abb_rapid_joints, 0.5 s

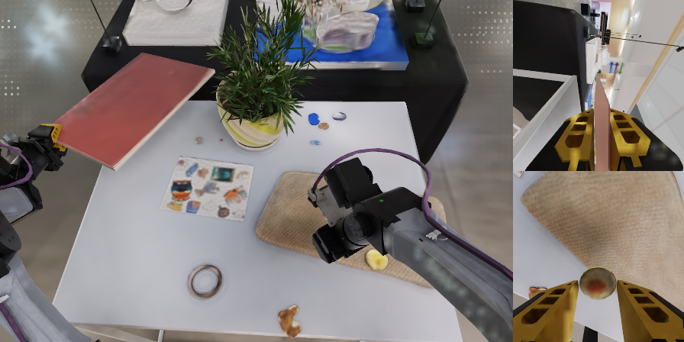R joints 25 89 57 -45 -2 -7, 277 -127 80, 19 12 -97, 53 -85 0, 45. L joints 41 135 77 46 51 -88, 512 527 111, 97 -19 -12, 14 9 99, 12. Camera 47 -6 728, 51 6 -86, 6 -100 -4
T_ROB_R: MoveAbsJ [24.8,88.9,56.8,-45.0,-1.8,-7.2], vmax, fine, tool0;
T_ROB_R: g_MoveTo 44.5;
T_ROB_L: MoveAbsJ [40.5,134.5,77.4,46.0,50.8,-87.6], vmax, fine, tool0;
T_ROB_L: g_MoveTo 12.4;

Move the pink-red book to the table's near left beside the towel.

T_ROB_R: g_MoveTo 38.1;
T_ROB_L: MoveAbsJ [40.6,129.9,78.6,44.0,51.8,-88.5], vmax, fine, tool0;
T_ROB_L: g_MoveTo 0.0;
